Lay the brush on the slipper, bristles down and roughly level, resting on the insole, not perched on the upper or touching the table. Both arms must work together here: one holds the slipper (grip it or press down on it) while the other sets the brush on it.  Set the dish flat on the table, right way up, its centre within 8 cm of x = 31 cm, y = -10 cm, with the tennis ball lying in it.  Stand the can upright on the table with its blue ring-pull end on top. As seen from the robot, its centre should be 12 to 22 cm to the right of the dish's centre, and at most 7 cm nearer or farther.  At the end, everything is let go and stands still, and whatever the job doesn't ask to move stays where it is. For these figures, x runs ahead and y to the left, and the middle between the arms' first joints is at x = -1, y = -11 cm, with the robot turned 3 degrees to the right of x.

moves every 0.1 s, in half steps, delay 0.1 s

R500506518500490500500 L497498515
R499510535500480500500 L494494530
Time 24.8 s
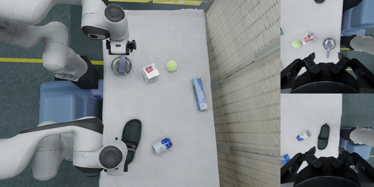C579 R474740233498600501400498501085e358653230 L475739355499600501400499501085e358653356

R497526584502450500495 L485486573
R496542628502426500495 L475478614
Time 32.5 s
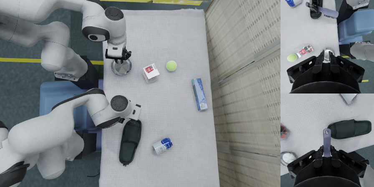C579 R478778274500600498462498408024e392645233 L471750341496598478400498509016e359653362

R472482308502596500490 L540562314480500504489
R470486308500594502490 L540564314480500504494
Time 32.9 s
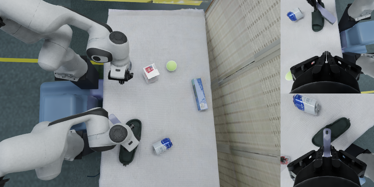C579 R478776245501600500422501437024e382646230 L474758314496595470401499512003e372648362

R473520314498592502490 L551562305482502504500
R476532317498590502490 L552564303483502506500
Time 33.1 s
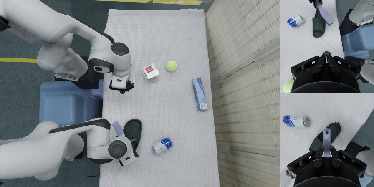C579 R478776231501600500410501457024e380646230 L475762301495594466401500513001e381646360

R481544330498586502490 L554568301483502506500
R485556342499582504490 L554570301482504504500
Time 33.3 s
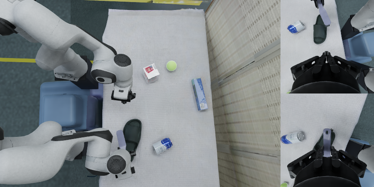C579 R477777217502600499402502479024e382646231 L477766288495592462401499513001e391645355

R488578386499564504490 L556572300482504502499
R496594423501546506490 L554574303480504502499
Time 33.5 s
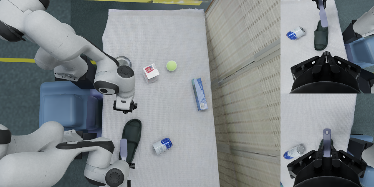C579 R476780205502600499400502500024e386646230 L479769275494591459401499514001e400646349

R496590464501526506490 L552578328482502502499
R498578490501514506490 L547584355486502501499
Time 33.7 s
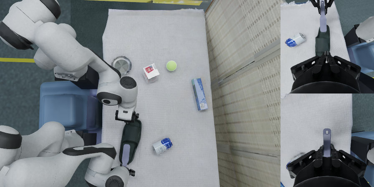C579 R476786199502600499401502511024e394645228 L481773262493589455401500515001e408648342

R498552500501506506490 L541580402490500500499
R498528502 L534572438492500502499
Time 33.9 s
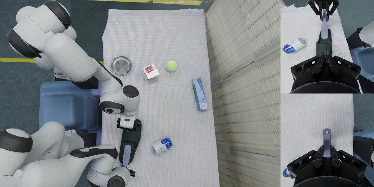C579 R476792198501600499401501514024e401646226 L482778252492588453401500516001e416651336

R498512502 L527550464494498499499
R499504504 L523530475
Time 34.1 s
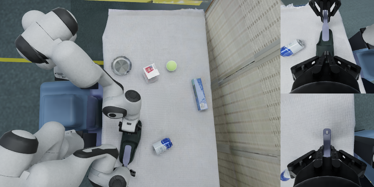C579 R476794198500600499401500515024e404646225 L483783249491588453401499517001e420654332

R497502505 L520514479
R495502507 L516508480
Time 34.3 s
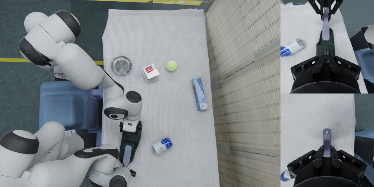C579 R476794198500600498401500515024e404646225 L484785249491587452401499517001e422655331

R495502505 L514506481
R495502503 L515508483
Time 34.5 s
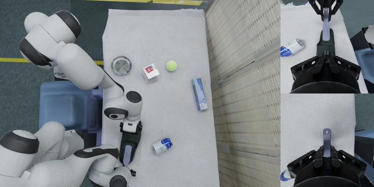C579 R476794198500600498401500515024e404646225 L484785248491587452401499516001e422655331

R494502501 L511510485
R494502499 L508510490
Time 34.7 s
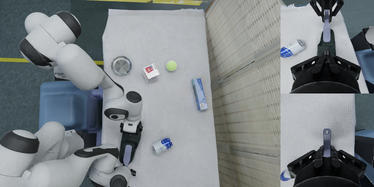C579 R476794199500600499401500515024e404646225 L485785247492587451401500516001e422655331

R494500499 L505508495
R496500499 L504502497
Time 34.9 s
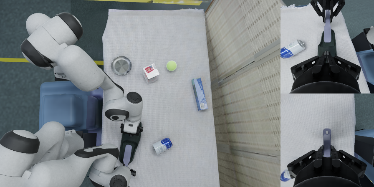C579 R476794199500600499401500516024e405646225 L486786246492587451401500516001e423656330

R496498501
R496498501 L500496502
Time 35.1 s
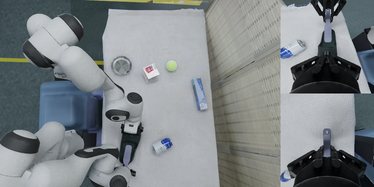C579 R476794198500600499401500516024e405646225 L486787246492587450401500516001e424657329

L498496502
L498498502
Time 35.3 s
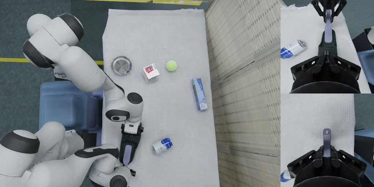C579 R476795198499600499401500516024e405646225 L486786246492586450401500516001e424657329

L496498503
L496498503
L496498503
L496498503
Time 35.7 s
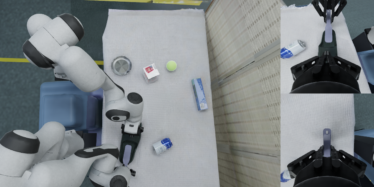C579 R476795199499600499401499516024e405646225 L486786246492586450401500516001e424657329

L498498502
L500510502
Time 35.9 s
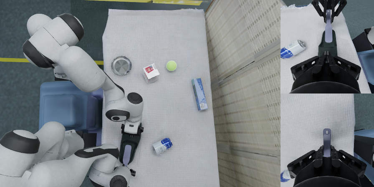C579 R476795199499600499401499516024e405646225 L486786246492586450401500516001e424657329

L504522499
L502538502
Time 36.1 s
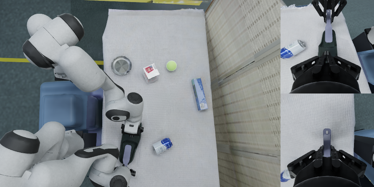C579 R476795199499600499401499515024e405646225 L486787246492586450401500516001e424657329

L501552504
L497550507
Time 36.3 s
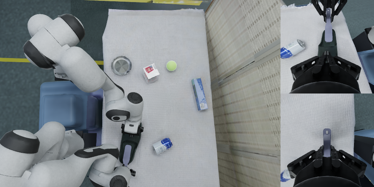C579 R476794198499600499401499515024e404646225 L486788246492586450401500516001e425657329

L494544509
R499510506 L497530505
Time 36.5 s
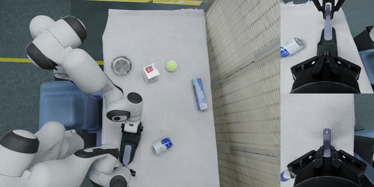C579 R476794198499600499401500515024e404646225 L486792247492586450401500516001e427658328

R501522512 L498516502
R504538520 L498514502
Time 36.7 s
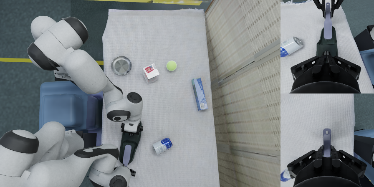C579 R476794199499600499401499516024e404646226 L486793247492586450401500516001e427659328

R507554523 L498514502
R510558518 L498514502
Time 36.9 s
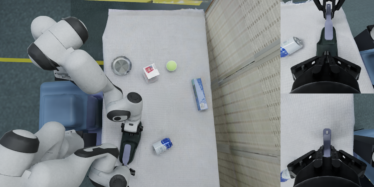C579 R475795200499600500401499515024e405646225 L486793247492586450401500516001e427659328

R511556514 L498514502
R512544508 L498514502
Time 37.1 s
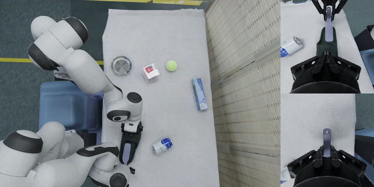C579 R475798201499600500401499515024e408647225 L486793247492586450401500516001e428659328

R513532505 L498512502
R515520505497500496526 L498512502
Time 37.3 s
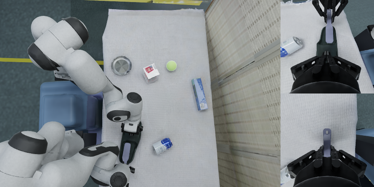C579 R474801201498600500401498515024e411647224 L486793247493586450401501516001e428659328

R517514505497500496526 L498510502
R517512505497500496526 L498510502
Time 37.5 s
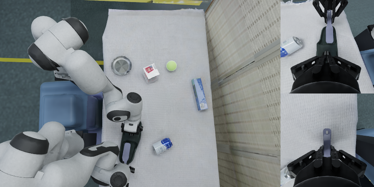C579 R474801201498600500401498515028e411648224 L486793247493586450401501516001e428659328

R515512505497500496517 L498510502
R513494503500502498508 L498510502
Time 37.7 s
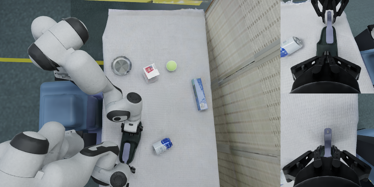C579 R475801201499600500401499515046e412648224 L486793247493586450401501516001e428659328

R509474502 L498510502
R524442509497510505500 L505500497
